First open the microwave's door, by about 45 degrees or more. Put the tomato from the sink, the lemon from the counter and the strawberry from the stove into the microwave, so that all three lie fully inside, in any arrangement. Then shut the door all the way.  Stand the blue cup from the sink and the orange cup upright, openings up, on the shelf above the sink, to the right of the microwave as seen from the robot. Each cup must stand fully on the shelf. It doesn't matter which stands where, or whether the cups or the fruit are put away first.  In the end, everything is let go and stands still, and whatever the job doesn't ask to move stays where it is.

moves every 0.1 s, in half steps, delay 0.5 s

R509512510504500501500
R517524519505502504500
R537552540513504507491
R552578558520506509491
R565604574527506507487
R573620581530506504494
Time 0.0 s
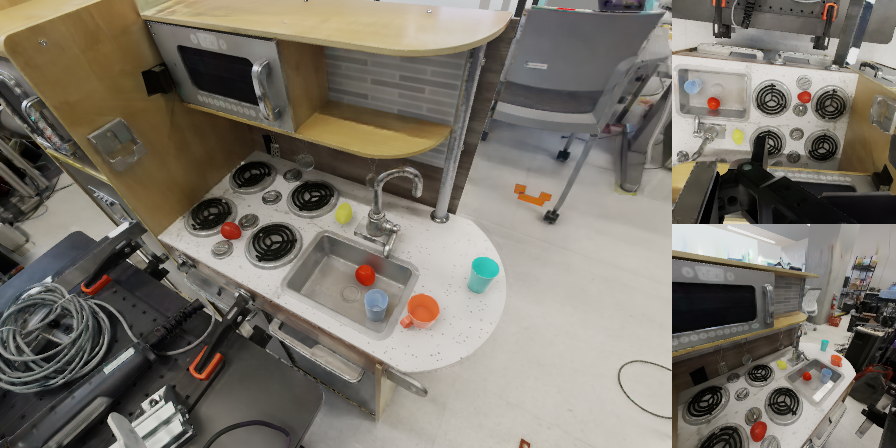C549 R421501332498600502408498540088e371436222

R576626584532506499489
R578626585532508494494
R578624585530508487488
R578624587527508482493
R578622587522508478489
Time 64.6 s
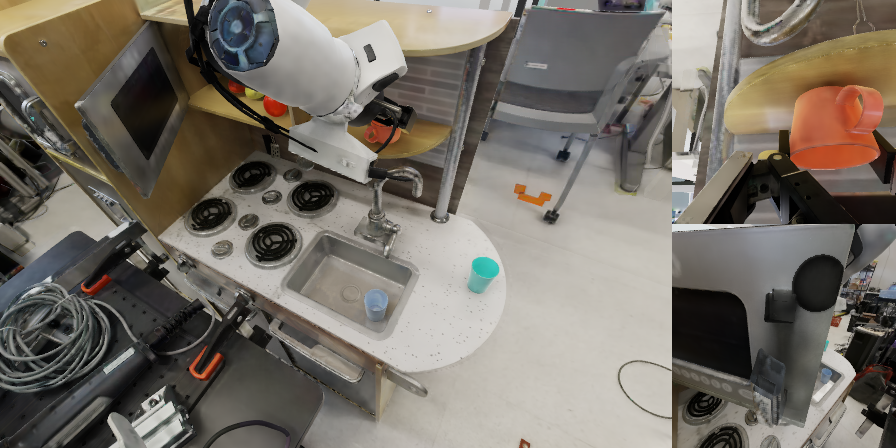C549 R516582375544567559420500560058e402475306

R496500501
R497500503
hold
hold
hold
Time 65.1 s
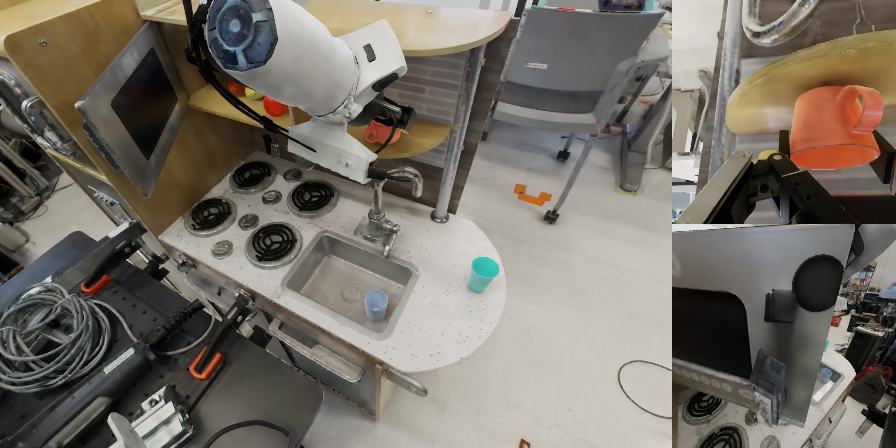C549 R516582374544567559420499560058e402475306

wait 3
R500500500501500498515
R500500500501500498515
R500500500501500498515
R501500498501500498509
hold
hold
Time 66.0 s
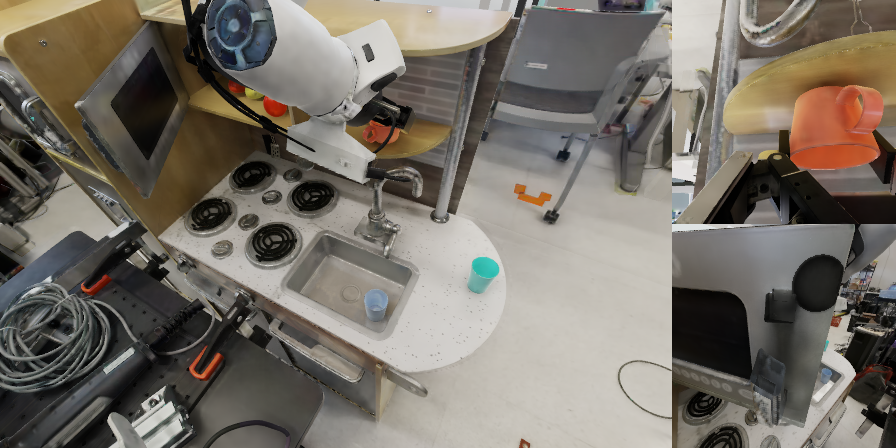C549 R515582374544567559420499560058e402474306

R494488487
R487478476
R469468449500492500500
R453462424501484503500
R447486399501468504500
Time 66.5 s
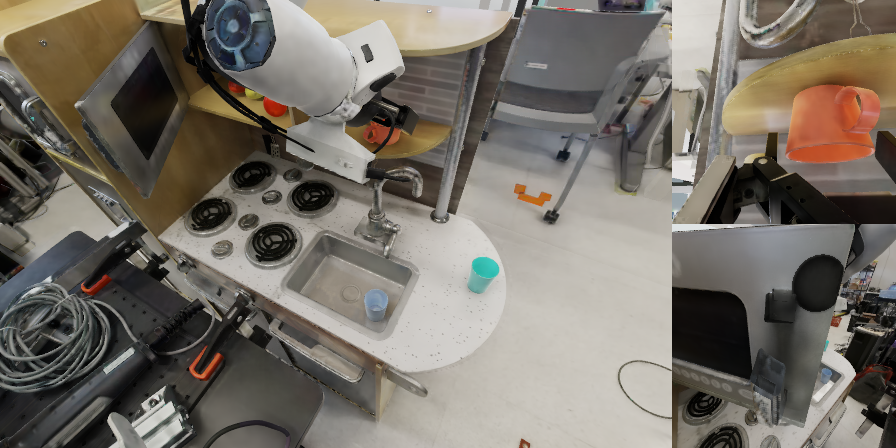C549 R515582374544568559420500559073e402474305

R442510380499454504500
R449550374496440505505
R457580375494432504505
R472600382494426504505
R483614390493426502500
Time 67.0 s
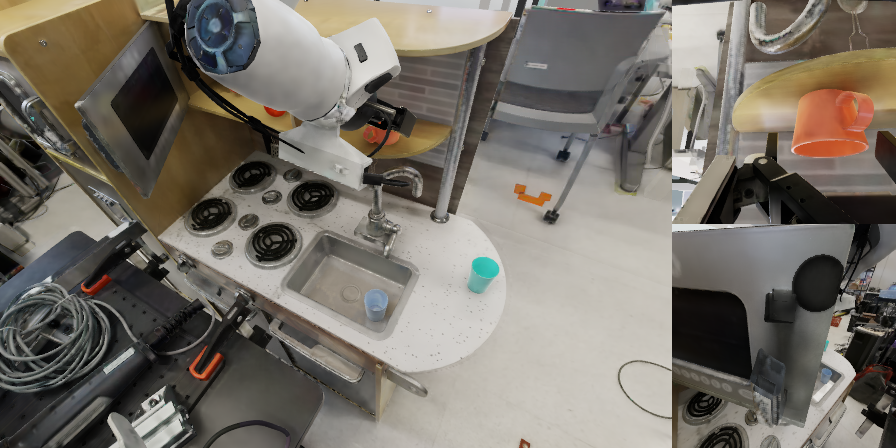C549 R512580368542568561417501556073e401469303

R505632402491426501500
R516650412489426500500
R534660421485424499500
R548666424482424498500
R554662424480424497500e622674486
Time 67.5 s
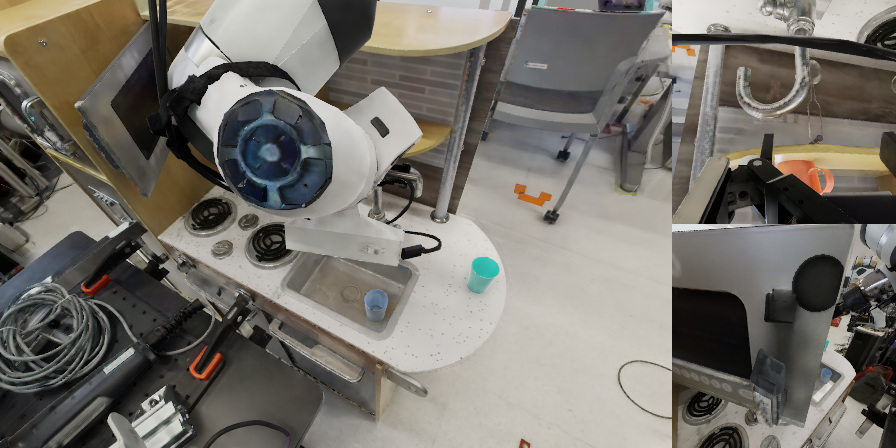C549 R502590345514569571402500519079e409465295

R557658422480426497500e612674470
R545648439482438498500
R536640453485448499500
R519620475487466502500
R508602490489478502500
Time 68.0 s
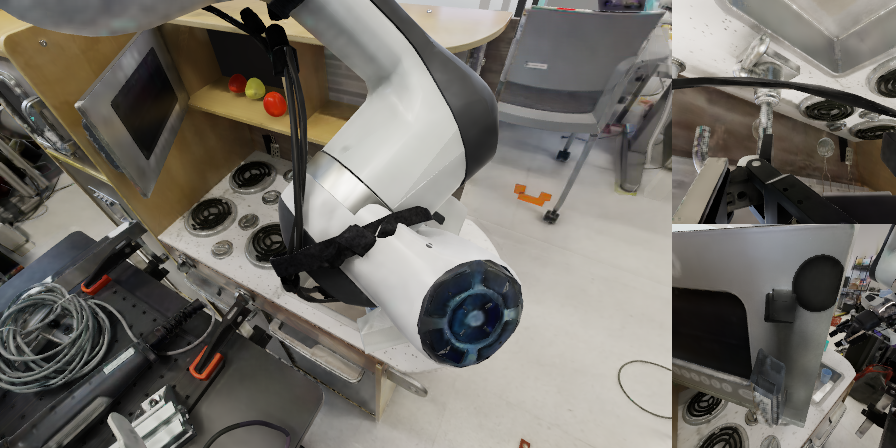C549 R503610328483571569404503473080e427482295

R502574494490486503500
R500552494492490504500
R504538489492494504500
R505530487492496504500
R503530484492498506500
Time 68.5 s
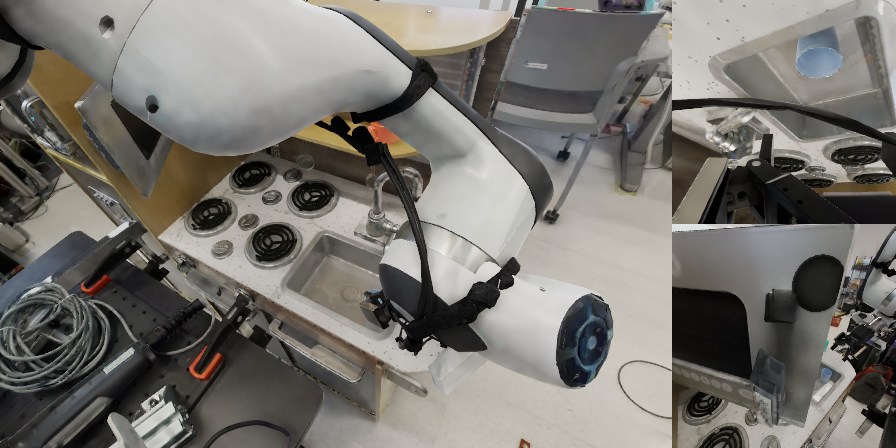C549 R509629320466575556417504444080e440502292

R502530482492498506500
R501528485494500506500
R501522492494502504500
R502512501
R501502504
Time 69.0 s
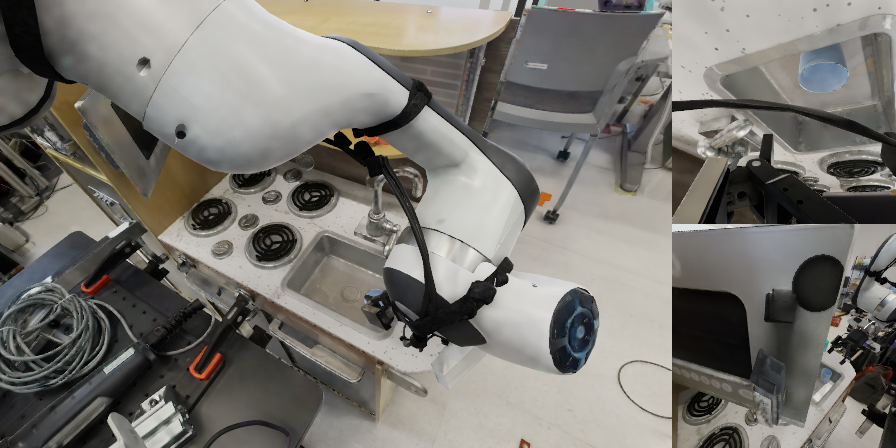C549 R509633321464576554420504440080e441507292

R500496506
R501496503
hold
hold
hold
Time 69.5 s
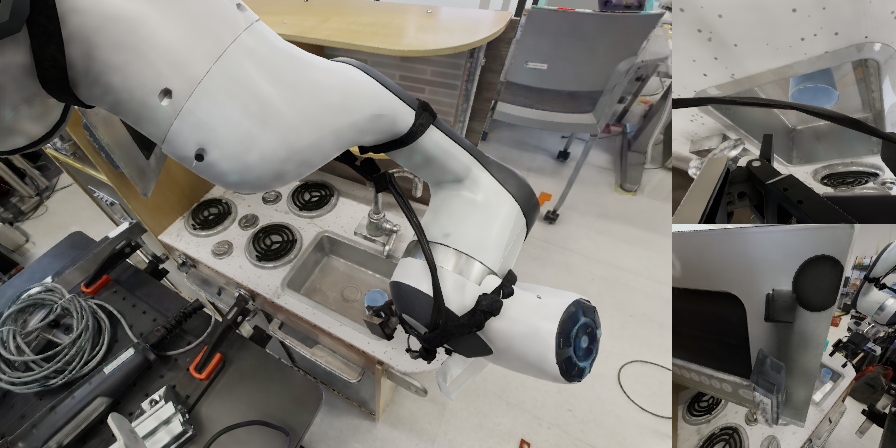C549 R509638319462577552420501440080e442511291

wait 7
R498496499
R497496501
R497496501
R499496502
R499496502
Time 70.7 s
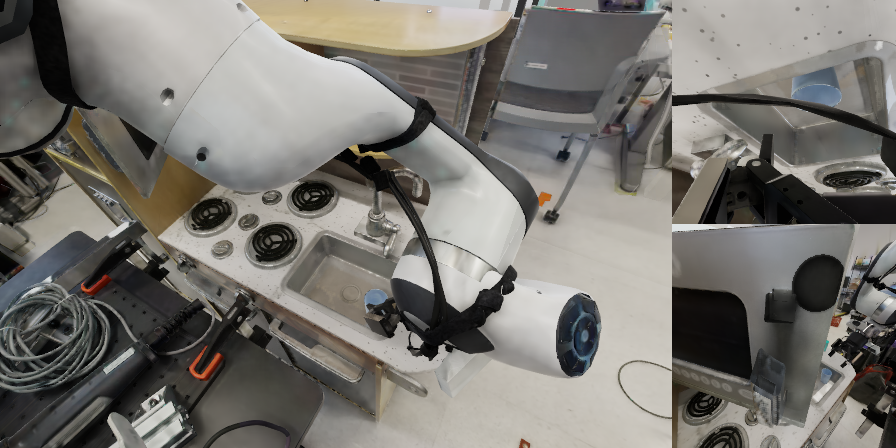C549 R509638319462577551420500440080e442511291

hold
hold
hold
hold
hold
R495514507
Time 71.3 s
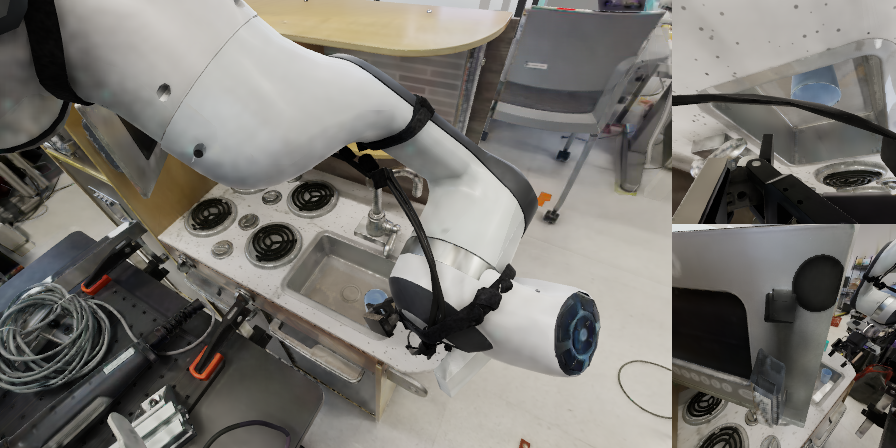C549 R509637319462577551420500440080e442510291

R489528513
R481554525
R475576536
R477588536
R483590536
R494576530
R504562525e515552482
R510542519e516538480
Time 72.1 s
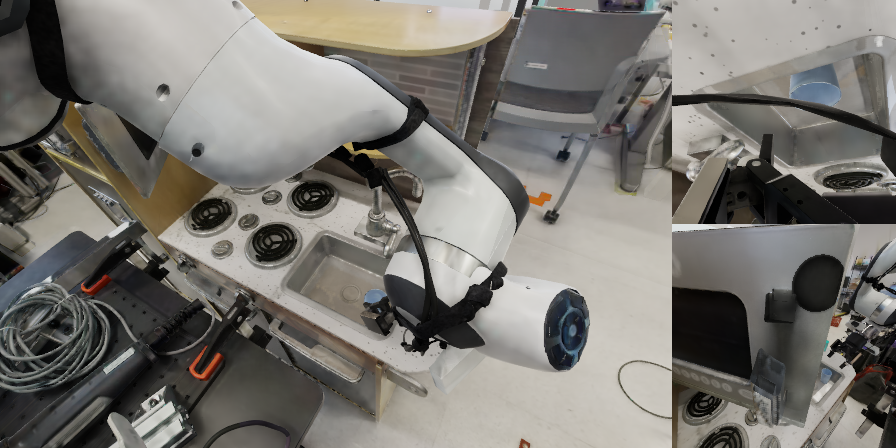C549 R507639321462577551420500440080e442511292

R516526516506500500500
R516516510506500500500
R517514506
R513516505
R511516504
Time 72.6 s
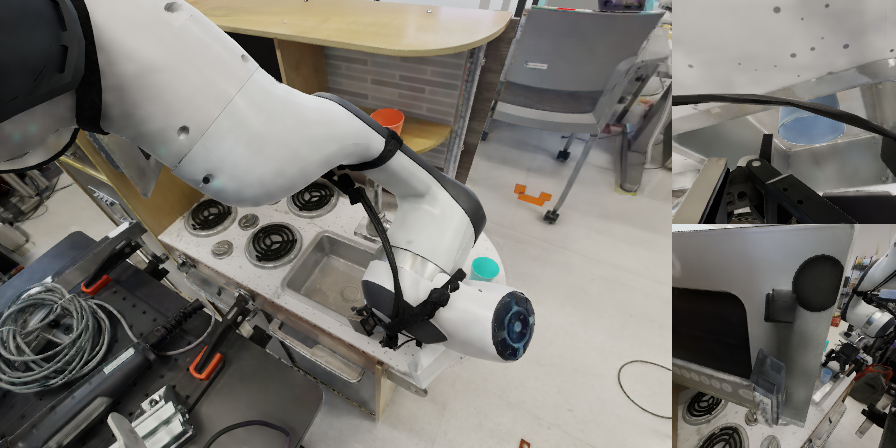C549 R502651325461578549420499440080e440517293

R509516503504500501460
R508512503502498501460
R505506504502498501463
R501500504500498500472
R498496506500498500482
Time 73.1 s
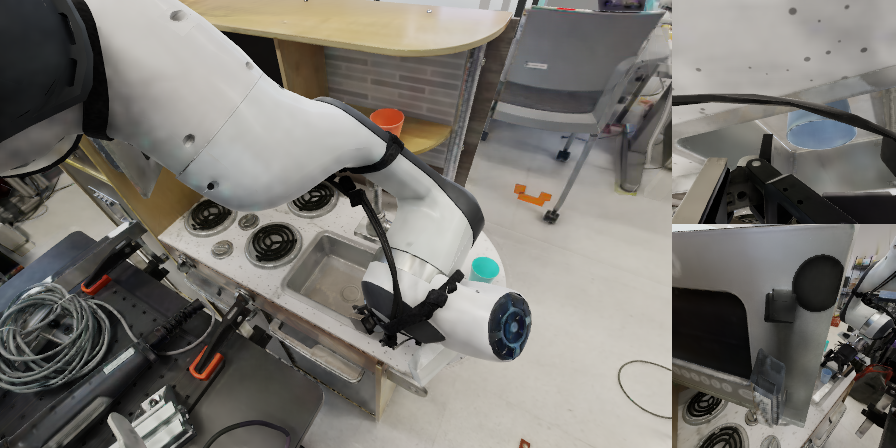C549 R503652326462578550420500440080e441518292

R495496502499500502491
R494496500
R492498497
R494498498
R494496498
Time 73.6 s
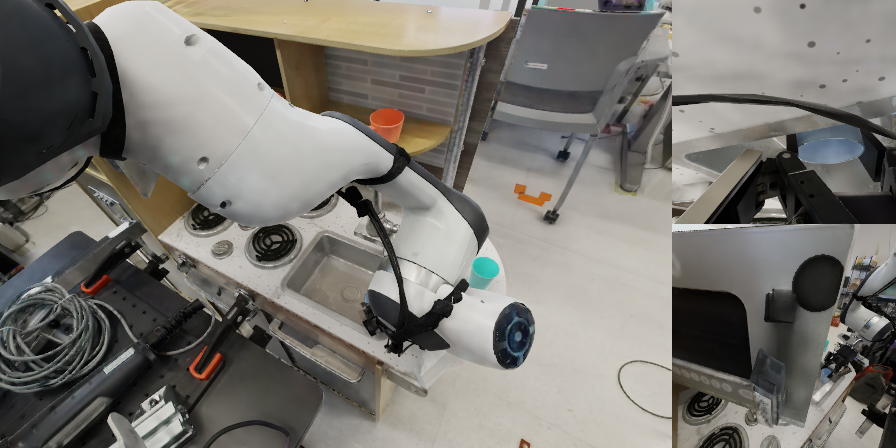C549 R504654326462577552420501440044e443521290

R494496498
R494496498
R497498497
R497498497
R499498497
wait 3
